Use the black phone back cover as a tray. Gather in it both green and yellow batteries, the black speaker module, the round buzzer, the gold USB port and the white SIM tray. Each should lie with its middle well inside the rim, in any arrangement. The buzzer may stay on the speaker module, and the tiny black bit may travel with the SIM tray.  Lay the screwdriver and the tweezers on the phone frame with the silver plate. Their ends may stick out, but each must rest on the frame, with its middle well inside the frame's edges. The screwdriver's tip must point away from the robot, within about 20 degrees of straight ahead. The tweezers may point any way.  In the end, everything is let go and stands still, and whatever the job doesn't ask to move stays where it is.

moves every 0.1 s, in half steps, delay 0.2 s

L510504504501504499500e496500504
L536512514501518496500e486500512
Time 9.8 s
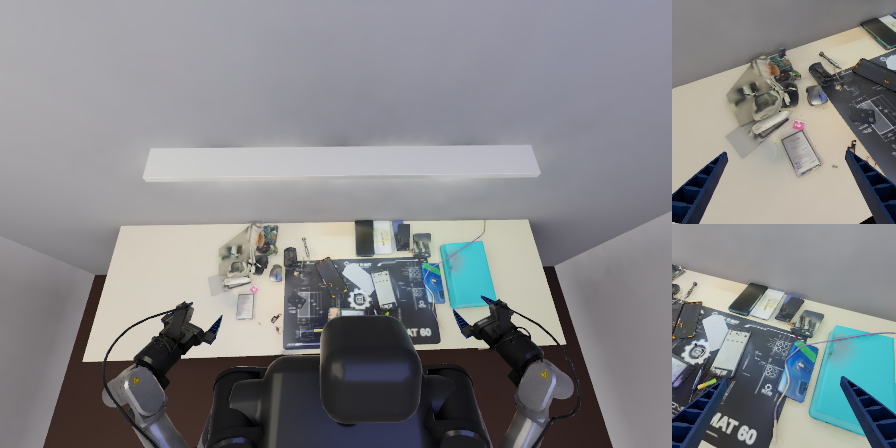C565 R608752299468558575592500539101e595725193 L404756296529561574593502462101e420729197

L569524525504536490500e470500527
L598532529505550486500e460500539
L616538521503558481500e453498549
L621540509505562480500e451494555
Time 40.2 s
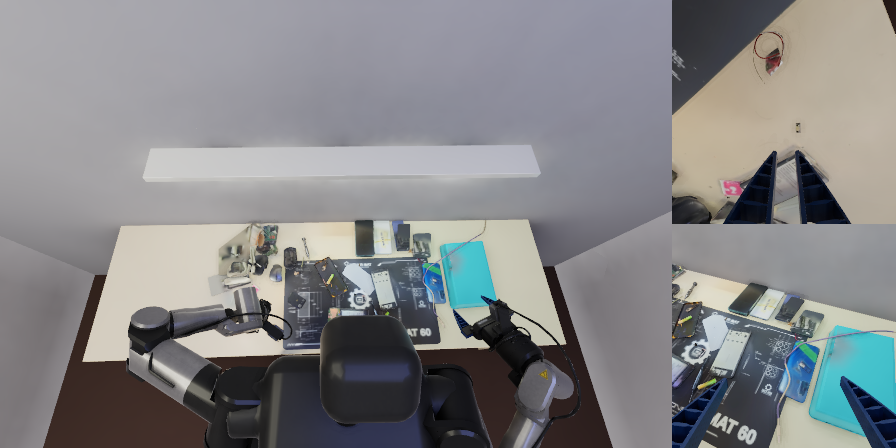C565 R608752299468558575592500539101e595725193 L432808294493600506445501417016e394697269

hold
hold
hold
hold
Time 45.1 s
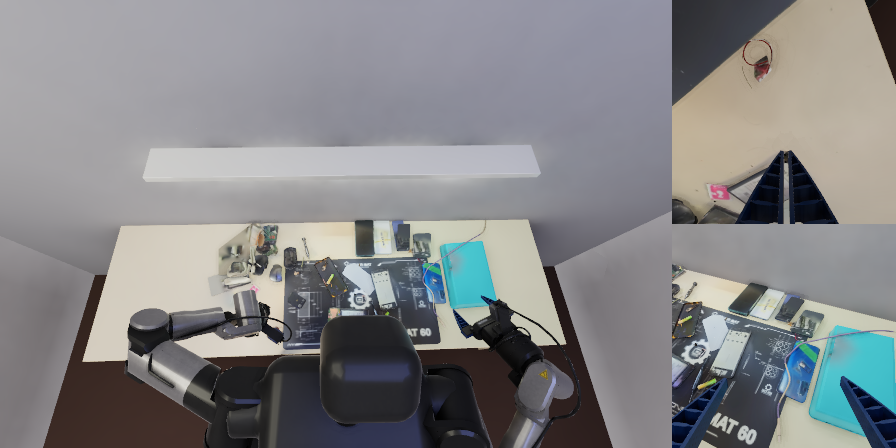C565 R608752299468558575592500539101e595725193 L432808293492600505447500416003e394697268

L497498500
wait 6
L502502507e503502503
L513508525500508500497e511510515
L530516551501516499497e526524531
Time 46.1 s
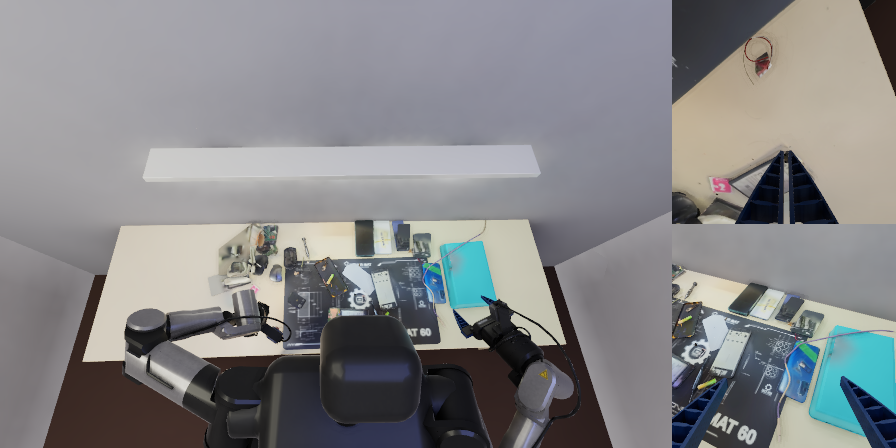C565 R608752299468558575592500539101e595725193 L432807294492600505446500416003e395697270

L546522574503522500497e541532547
L564522590503528500497e557538559
L580520599501532501497e572540567
L596514605501534501497e587538570
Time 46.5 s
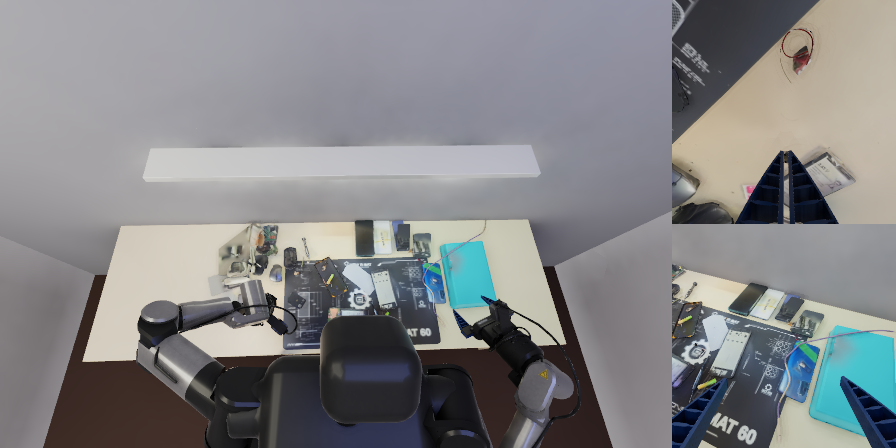C565 R608752299468558575592500539101e595725193 L440811307493600507434500425003e402702277

L615506606501536499497e600530568
L624498598501538499497e610522563
L631492585501538499497e615516555
L633484571500536500497e616510545
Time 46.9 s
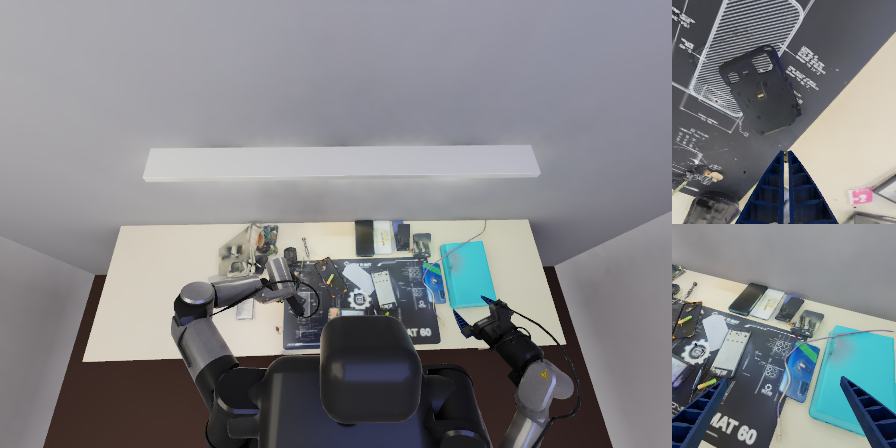C565 R608752299468558575592500539101e595725193 L465813329495600509414500449003e424708291

L625480556500532500497e611502535
L614478541501530499497e599496524
L594480528500526500497e583496515
L569484516500518500497e564496506
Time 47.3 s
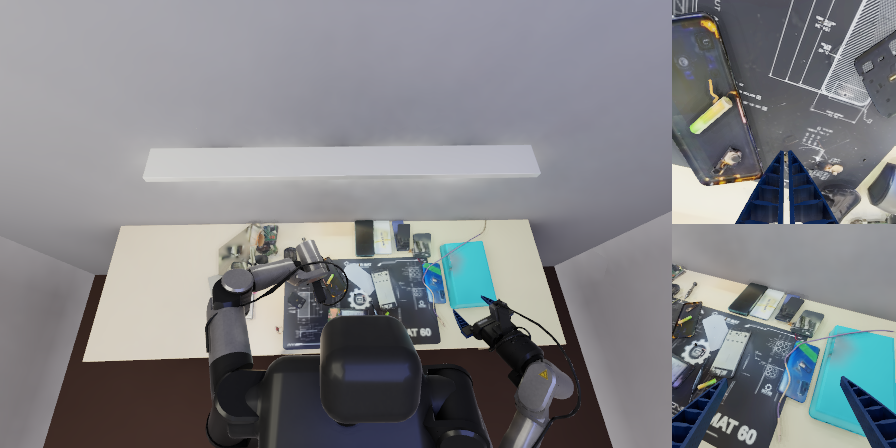C565 R608752299468558575592500539101e595725193 L488810339497600509405500468003e442709298

L543490509500510500497e537496504
L517496505e517498502
L506500500
L503500500
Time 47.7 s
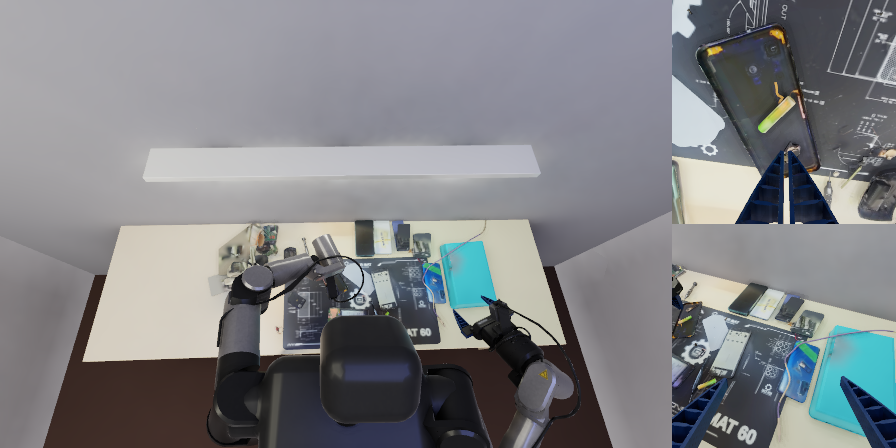C565 R608752299468558575592500539101e595725193 L497808341498600509403500477003e451709299

hold
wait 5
L499512499
L497522497
L497528497
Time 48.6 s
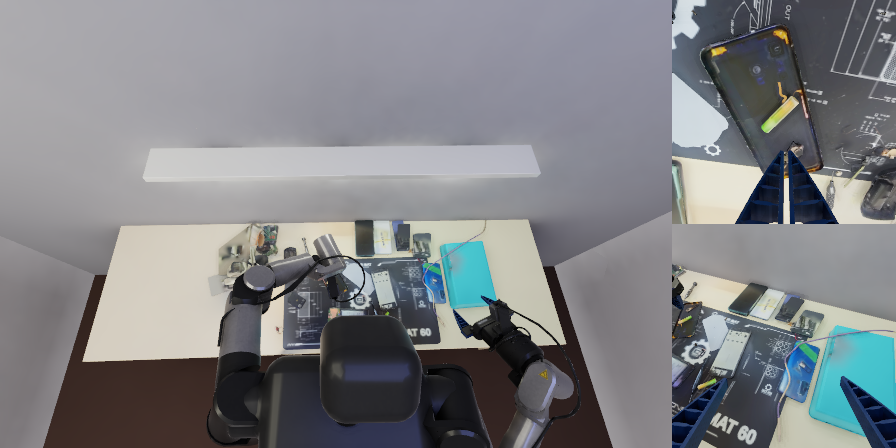C565 R608752299468558575592500539101e595725193 L497808341498600509403500477003e453709299

L496526499500498500497
L497518497
L499516499
L500518500
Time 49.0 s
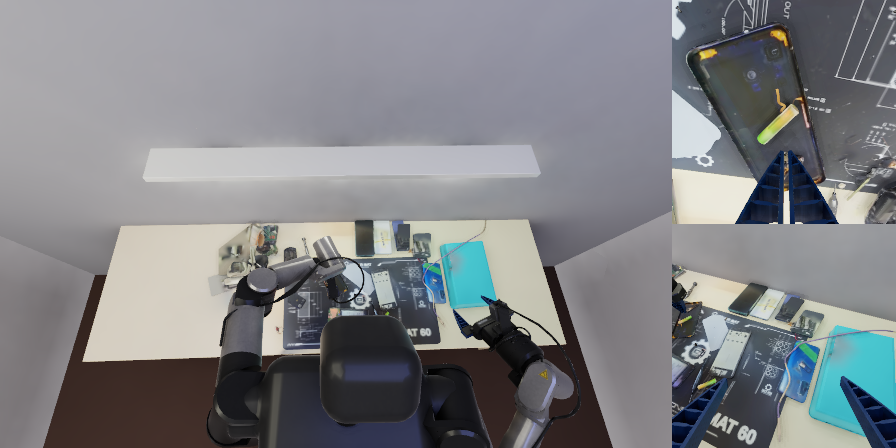C565 R608752299468558575592500539101e595725193 L497813341498600509403500476003e454712298

L499518499
L499514499
L500512500
L500508500500500500514
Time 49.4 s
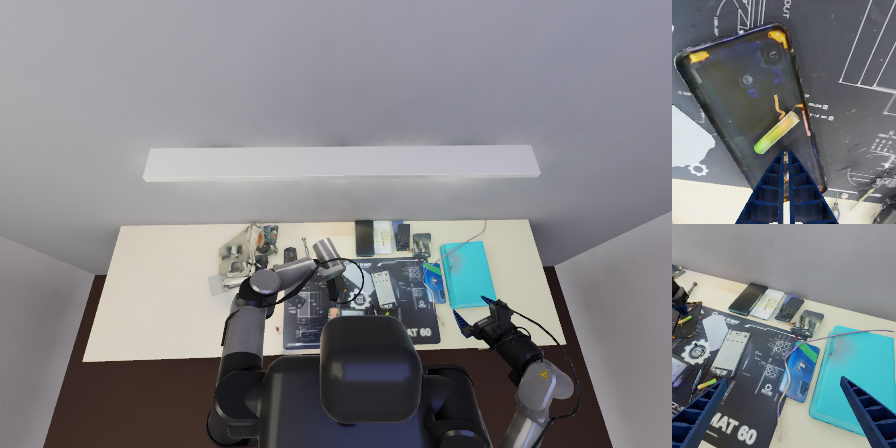C565 R608752299468558575592500539101e595725193 L497816341498600509403500476003e455713297

L499504499500500500507
hold
hold
hold
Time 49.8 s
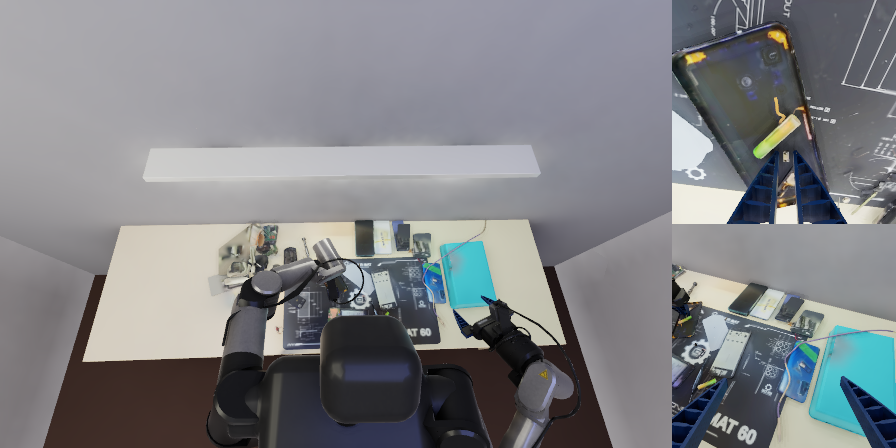C565 R608752299468558575592500539101e595725193 L497816341498600509403500476010e456714297

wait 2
L499490501
L500478500
L500470503500500500513
L501468501501500499513
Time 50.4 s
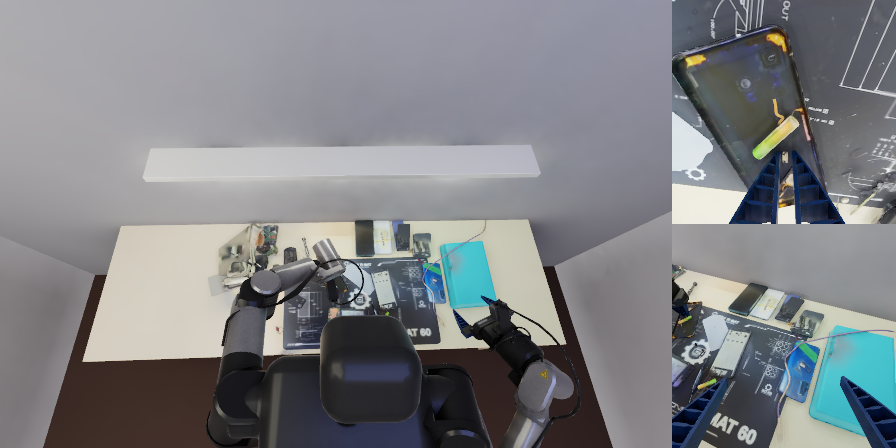C565 R608752299468558575592500539101e595725193 L497815340497600509403500476010e454713298

L501472501501500499507
L500484503
L502492504
hold
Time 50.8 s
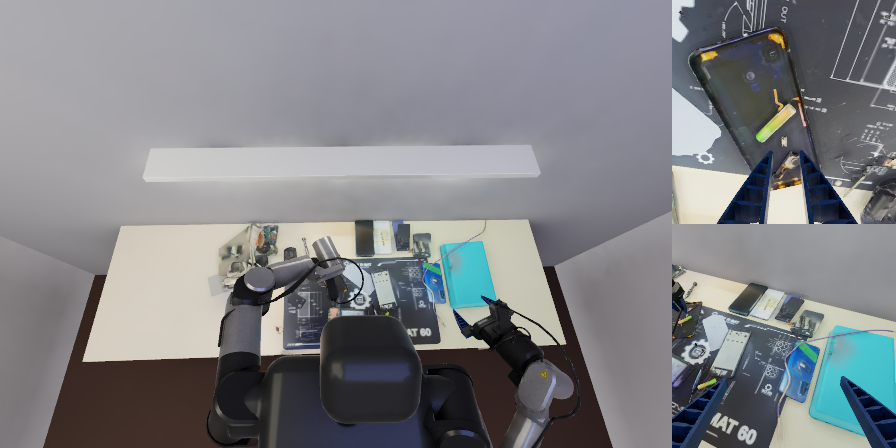C565 R608752299468558575592500539101e595725193 L497810341498600509403500476022e452710299

hold
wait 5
L476504532509498502500e494502500
L422510602529496507500e479504497
L372508646543496512500e463506496
